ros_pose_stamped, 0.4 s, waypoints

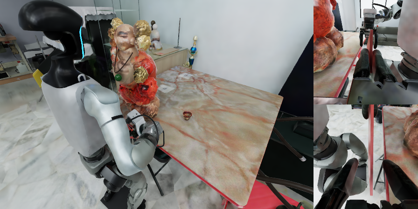R 133 -92 364, 3 84 -54, 100 -3 1, 51. L 136 28 391, -1 -100 1, -100 1 -3, 5. Camera -192 -468 854, 67 46 -58, 57 -82 0
right_pose: {position: {x: 0.1328, y: -0.0923, z: 0.3642}, orientation: {x: -0.627, y: -0.614, z: -0.346, w: 0.331}}
right_gripper: {position: 0.0507}
left_pose: {position: {x: 0.1363, y: 0.0275, z: 0.3913}, orientation: {x: 0.486, y: -0.506, z: 0.506, w: 0.501}}
left_gripper: {position: 0.0046}

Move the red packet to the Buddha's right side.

right_pose: {position: {x: 0.1329, y: -0.0886, z: 0.3644}, orientation: {x: -0.620, y: -0.619, z: -0.348, w: 0.334}}
right_gripper: {position: 0.0501}
left_pose: {position: {x: 0.1356, y: 0.0265, z: 0.3909}, orientation: {x: 0.485, y: -0.507, z: 0.507, w: 0.501}}
left_gripper: {position: 0.0000}
